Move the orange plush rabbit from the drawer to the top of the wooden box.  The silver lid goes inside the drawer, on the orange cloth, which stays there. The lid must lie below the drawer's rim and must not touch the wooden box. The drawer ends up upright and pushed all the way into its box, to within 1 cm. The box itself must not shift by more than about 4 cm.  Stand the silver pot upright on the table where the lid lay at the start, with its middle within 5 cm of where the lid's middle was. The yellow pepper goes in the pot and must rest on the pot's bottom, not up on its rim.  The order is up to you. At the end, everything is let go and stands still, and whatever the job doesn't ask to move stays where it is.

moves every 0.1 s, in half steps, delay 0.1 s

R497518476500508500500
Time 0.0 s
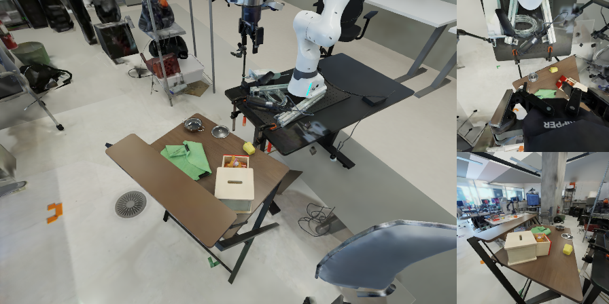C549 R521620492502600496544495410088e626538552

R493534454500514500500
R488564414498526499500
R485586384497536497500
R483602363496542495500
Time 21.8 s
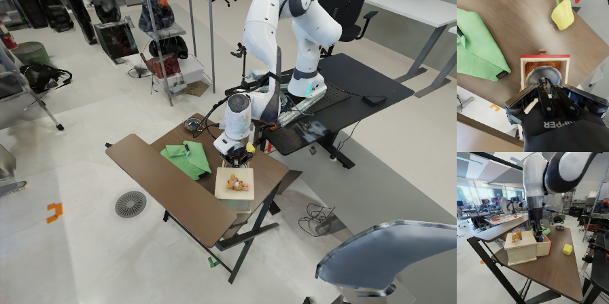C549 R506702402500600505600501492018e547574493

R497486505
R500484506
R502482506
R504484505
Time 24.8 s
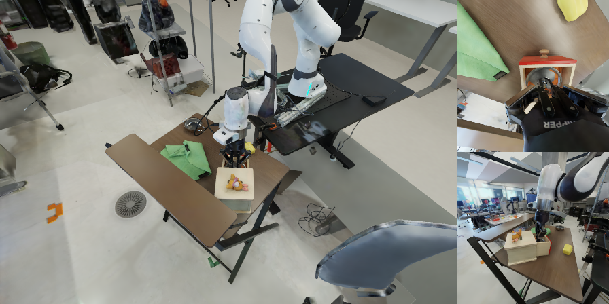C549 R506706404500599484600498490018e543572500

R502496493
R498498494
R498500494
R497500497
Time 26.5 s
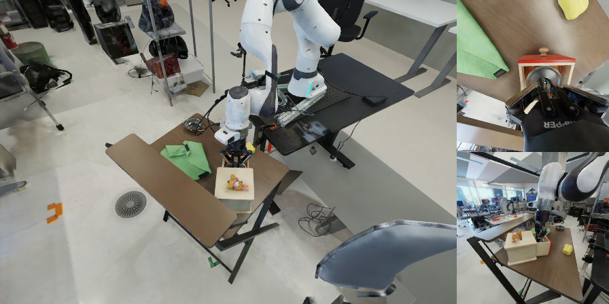C549 R506705403499599483600500491018e543572500

R500502500500500500523
R500476506488496501514
R499454513477492500505
R505442538467490501500
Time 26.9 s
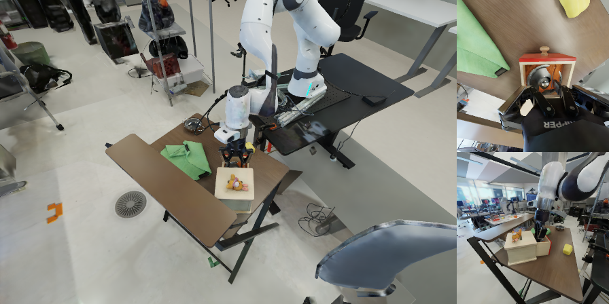C549 R506704402498598481600500491050e543571500

R507434569465488500500
R514452604467492501500
R518470628471494500500
R524492635473494501500
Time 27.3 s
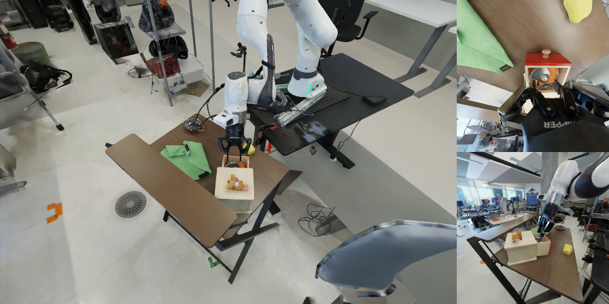C549 R504697407498593464600500494050e540567512

R528502632473494501500
R523530593470494503500
R517554553468496503500
R512572505465496502500
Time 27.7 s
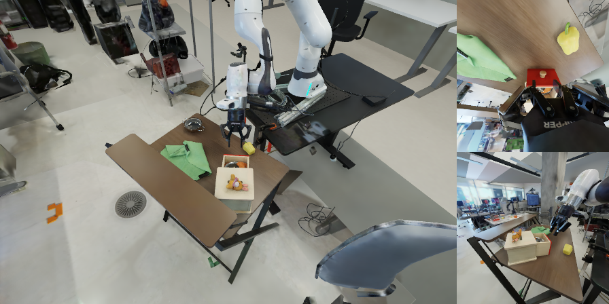C549 R506699429497587450600500495050e536566529

R506588471467496501500
R498570449473496501500
R487550435482496503500
R478524425488498503500
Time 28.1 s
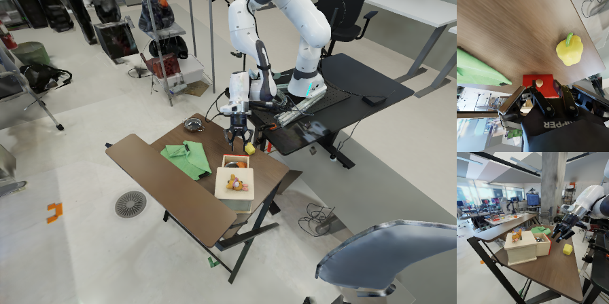C549 R510709429499579439600498495050e528578532

R474504418493498506500
R473490414497498505500
R474484412
R476488409
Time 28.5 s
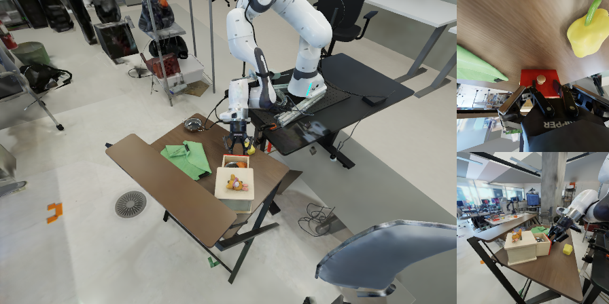C549 R509710419499577436600500497050e526584527

R479494404
R480500404
R479504406
R481508420
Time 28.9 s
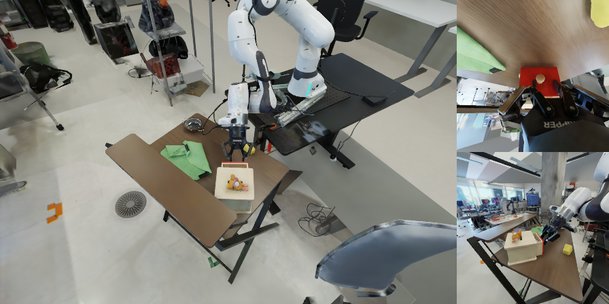C549 R508708407498576436600501498050e528584520

R481510435
R482512445
R483512449
R484512461
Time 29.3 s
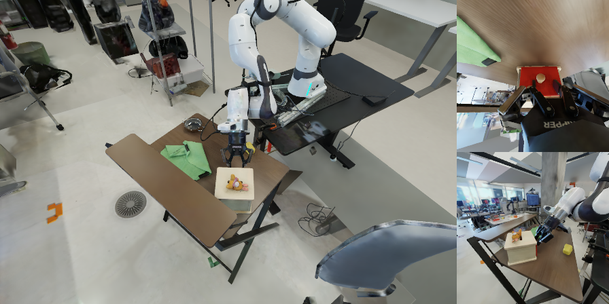C549 R507708398498576435600501498050e528586514

R486510473
R487510483
R488510487
R488510489
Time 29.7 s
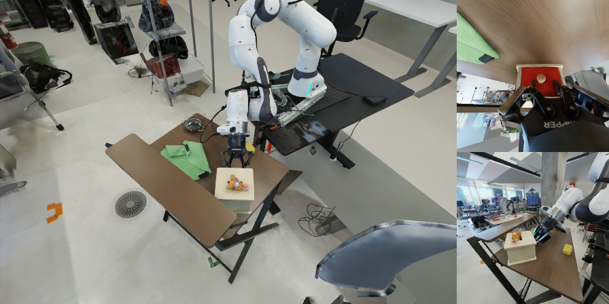C549 R507708396498576435600501498050e528588512

R488510489
R490508488
R495504489
R498502492
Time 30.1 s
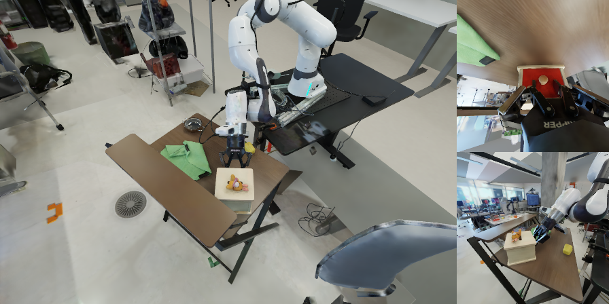C549 R505709395498577436600499496050e528588512

R500500494
hold
hold
hold
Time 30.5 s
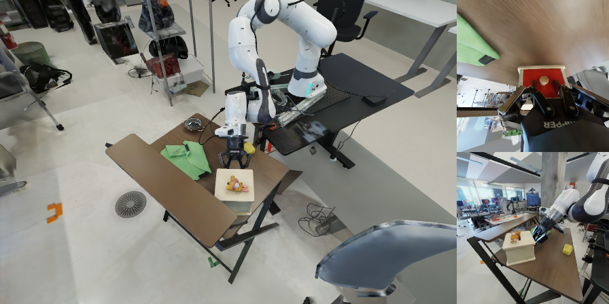C549 R505709394498577436600499496050e528589511

hold
hold
R503492530
R504484557
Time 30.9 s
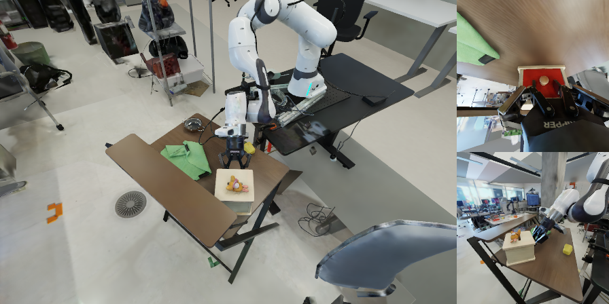C549 R505709394498577436600500497050e528589512

R501476591
R497470620502498501500
R484468640509496504500
R476466647516492506500
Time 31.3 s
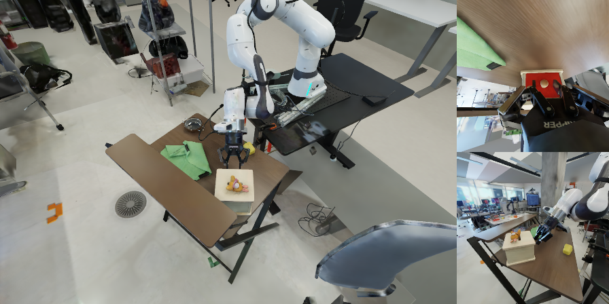C549 R503708403499577436600499496050e527587519

R467472645524488505500
R461476640531486506500
R452478649535484506490
R442482660540482507490
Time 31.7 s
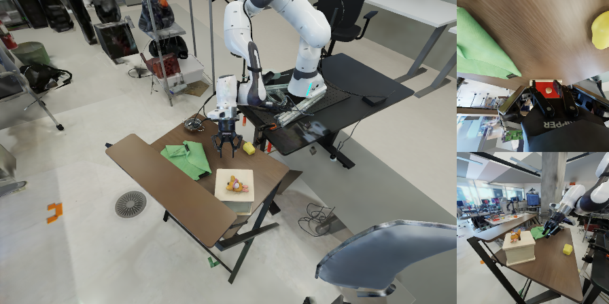C549 R496706421500583444600500501049e527581533

R435484671542480507492
R428484677544480508500
R422484677545480510500
R419486673545482510500
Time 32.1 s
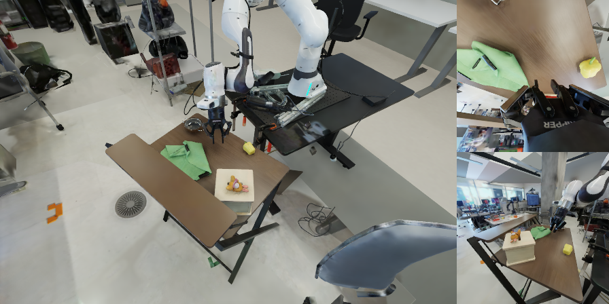C549 R486705441503591458600501509039e530575543

R418486669545482510500
R416486670545480510500
R416490670545482510500
R416490670545482512500
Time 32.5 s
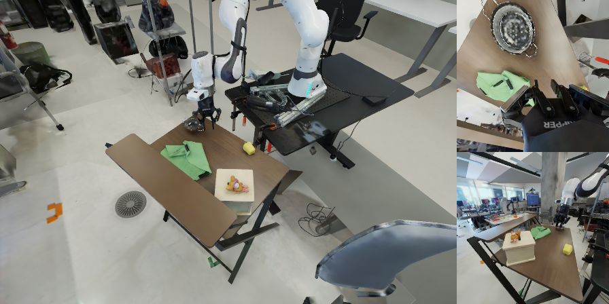C549 R472704466504598479598500521039e533570548

R430492645538486510500
R443492621534488509500
R465494579525492507500
R480494552519496507500
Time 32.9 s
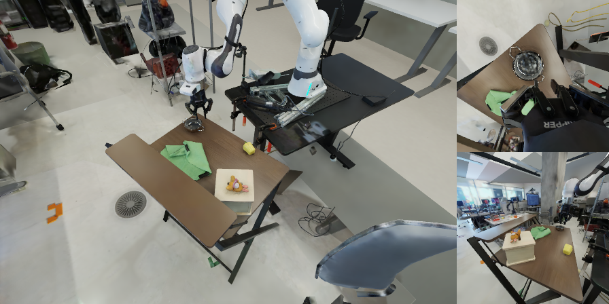C549 R463703484503600493596499527040e534568549

R489494534514498506500
R494494531512498505500
R493494533512498505500
R494494535510500505500
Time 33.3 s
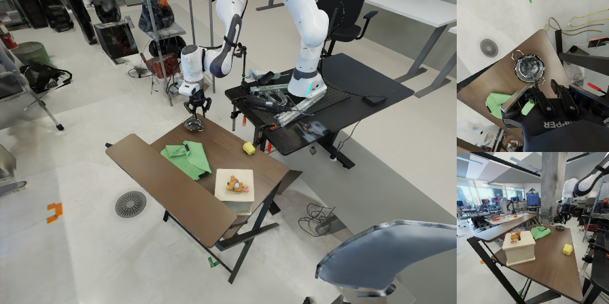C549 R461703485503600496596499529040e534568548

R494494529510500505500
R499496519506500505500
R505498509
R509500502
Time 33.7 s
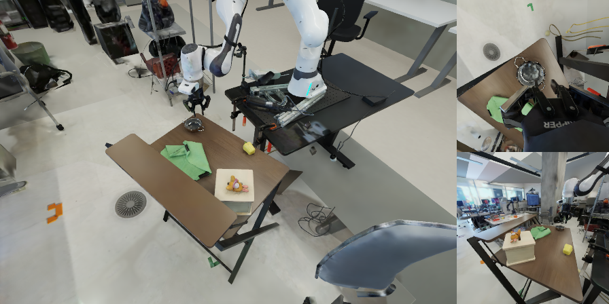C549 R460703489500600500595500530040e535567547

R508502500
R504502499
hold
R497502497
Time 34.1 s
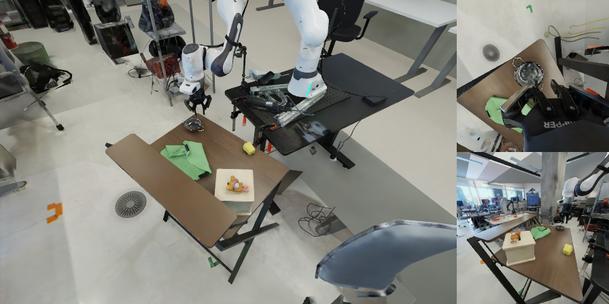C549 R461702490500600501596499530040e536566547

R497502497
R497502497
R497502497
R497502497
hold
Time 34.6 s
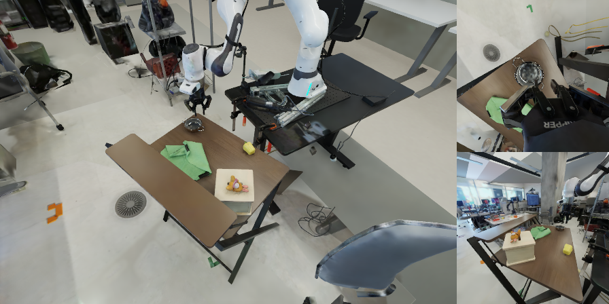C549 R461702490500600500596500529040e536566547

hold
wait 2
R502522501499500498490
R506544505499500498490
R506564505499500498493
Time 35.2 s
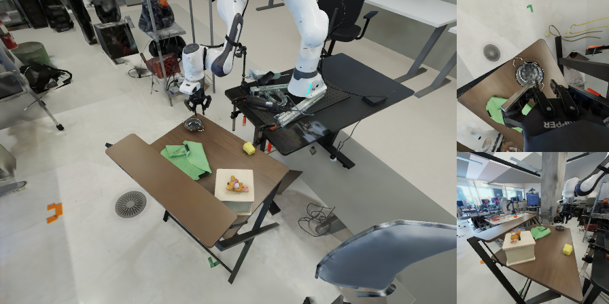C549 R461703490500600500596500529033e535567547

R504578501
R500576494
R497570490
R490556488
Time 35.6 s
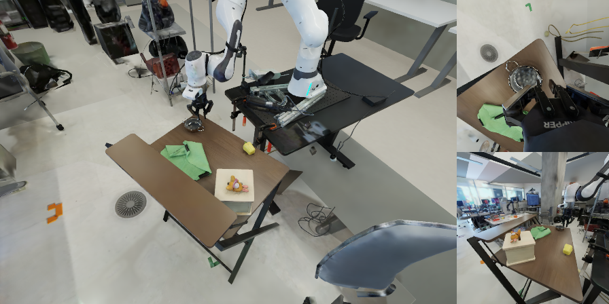C549 R463712492500600500596500530030e533571547

R486546487
R484530488
R485520490
R485512492
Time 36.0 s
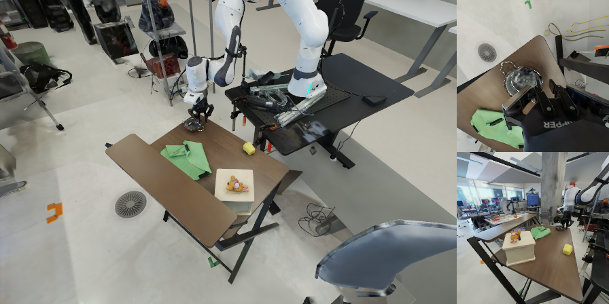C549 R463718491501600500595499530030e530574546

R487510491
R487510491500502500490
R490510493500502500490
R491510492500502500483
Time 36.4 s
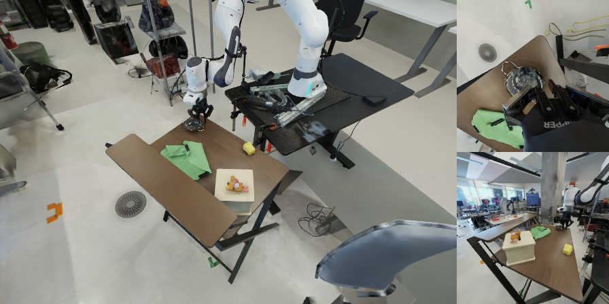C549 R462718491500600500596500529024e530575546

R494508495500500500492
R498506499500500500482
R498502501500500500489
R499498502500500500489
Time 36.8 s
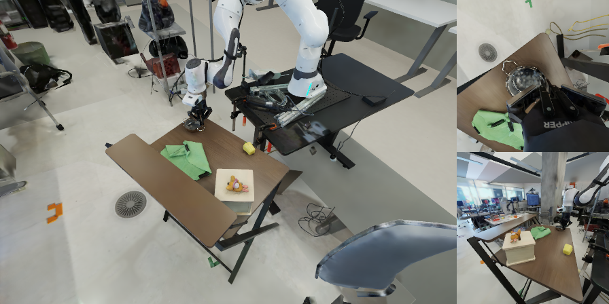C549 R462720490500600500596500529011e529576545

R501498502500500500491
R502498501500500500491
R502498501500500500491
hold
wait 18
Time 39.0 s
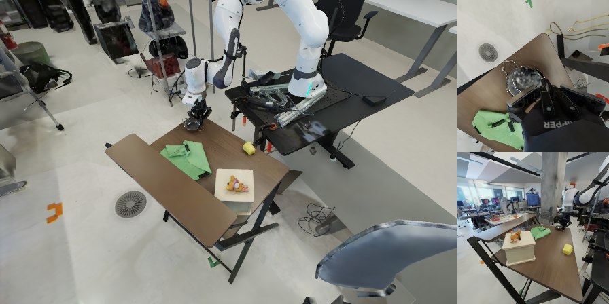C549 R461720490500600500596500529008e529576545

R500474500
R500448500
R505428496
R514416492
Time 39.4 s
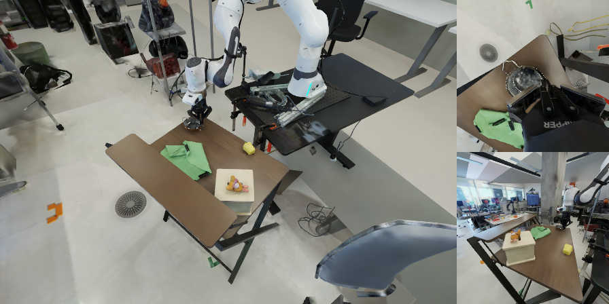C549 R461717491499600500596501529008e530574545

R547428484
R577442478
R602464472502500493492
R612476470
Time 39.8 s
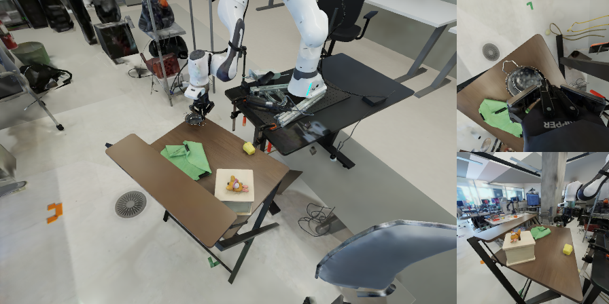C549 R467709489499600500596501530008e535567546

R611484468
R609486466
R601490467
R594492466
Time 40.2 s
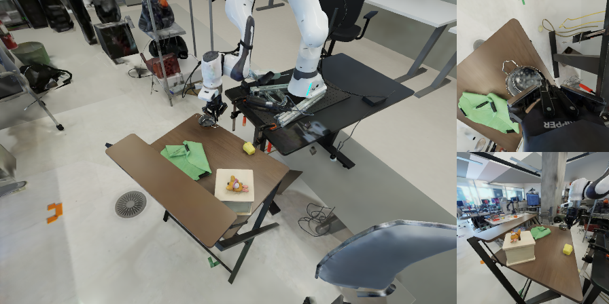C549 R484709484502600500596498529008e540561543

R569506474
R548518480
R519532488
R500544492
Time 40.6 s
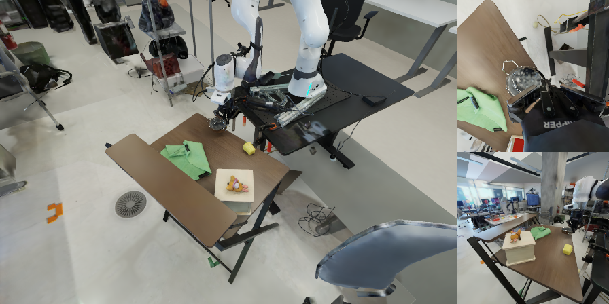C549 R497711481502600500596498529008e542558540

R487544489
R483542486
R480540483
R477538479
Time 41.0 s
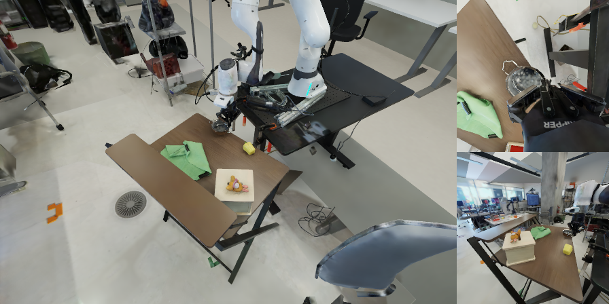C549 R500716482501600501596498529008e540560537

R475528478
R475520478
R475514478
R475510480
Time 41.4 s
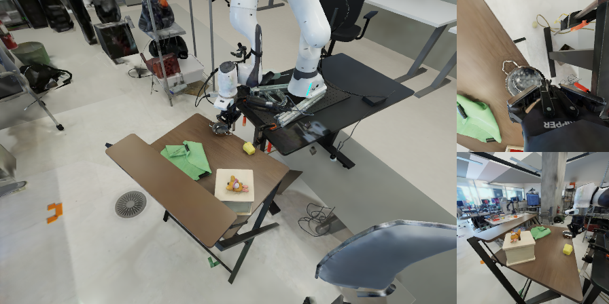C549 R499719482502600501596498529008e538562536

R478510481
R483510484
R488508489
R496506495
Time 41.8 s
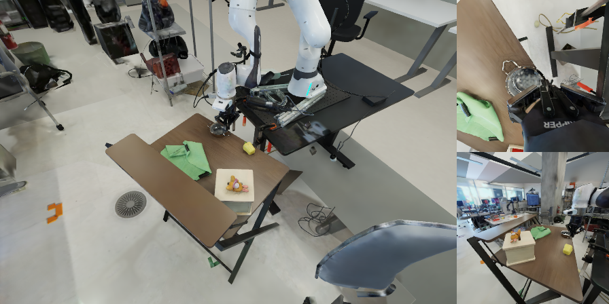C549 R497720480500600500596500529008e537563536

R500506500
R505506503
R506506505
R506504505
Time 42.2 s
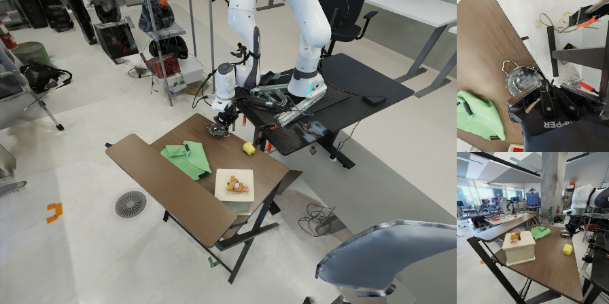C549 R496720479500600500596500529008e537564535

R506506505502500499521
R506506505502500499522
R505504503502500499521
R502498499500500500512
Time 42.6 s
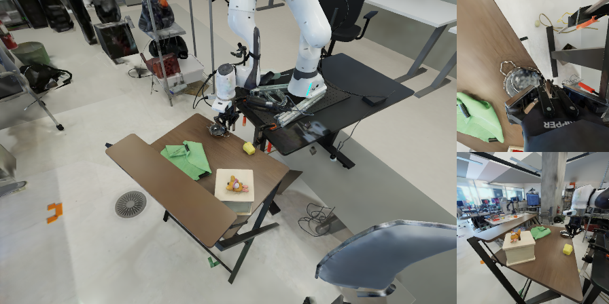C549 R497721480501600500596499529022e537564535

R494460495
R491428496
R503394489499498502500
R518372489502494499500
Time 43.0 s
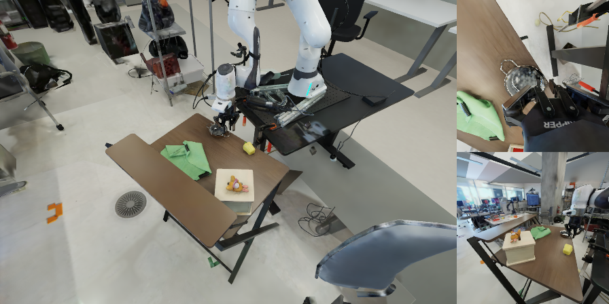C549 R496719478500600499596500529030e537563535

R552388470506484498500
R582414451508474500500
R612446426508466498540
R628468409508462498540
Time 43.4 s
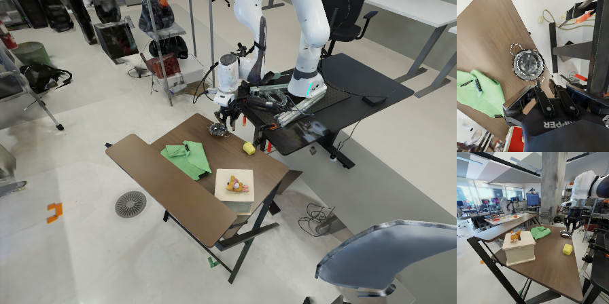C549 R498706471499600497594502533030e544556536

R626478403508460498539
R618480403508462500530
R590480424508468500521
R569482445507476502512
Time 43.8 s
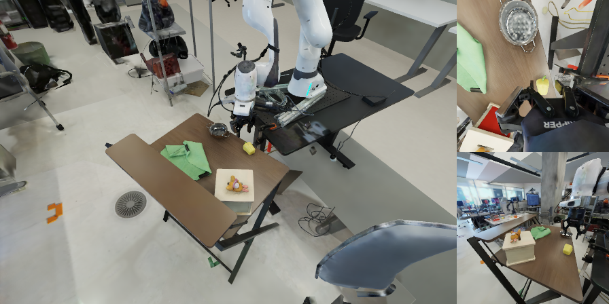C549 R517704453501600497586501552060e547554527

R535486475507486502500
R512488497507494502500
R496488509507498502500
R493488512505498503500
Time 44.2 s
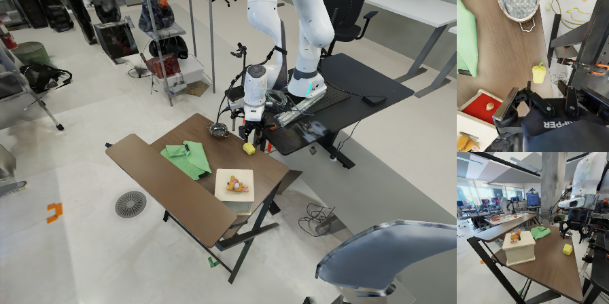C549 R526704445501600498580501560072e548554522

R495488512
R495488512
R495488510
R496488507
R497490505
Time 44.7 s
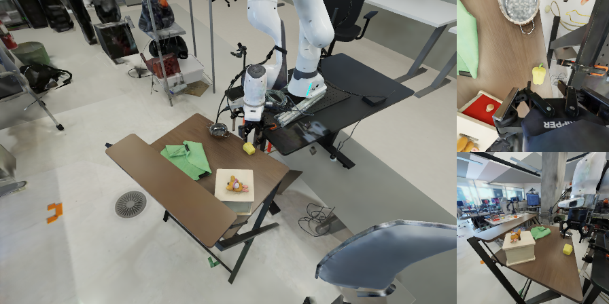C549 R526703446500600499580500560072e549554522

R501494504
R503498503
R505500503
R505502503
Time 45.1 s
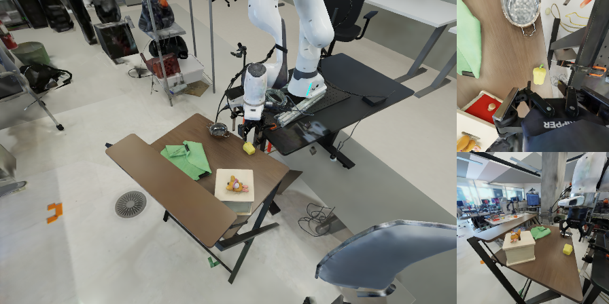C549 R525702446499600500580501560072e550553522

R503502503
hold
hold
hold
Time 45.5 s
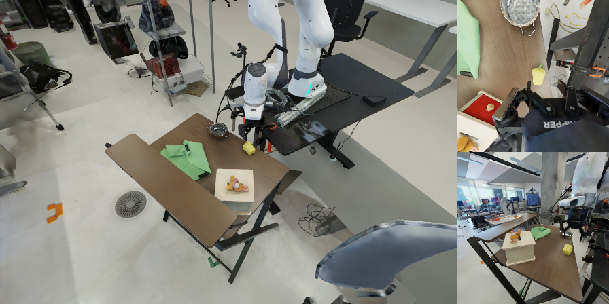C549 R525702447500600500579500561072e549553522

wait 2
R496522493499508498500
R492544488499516498500
R490572486499516498500
R492594479498514499500
R495596476498510499500
R497592476497508497500
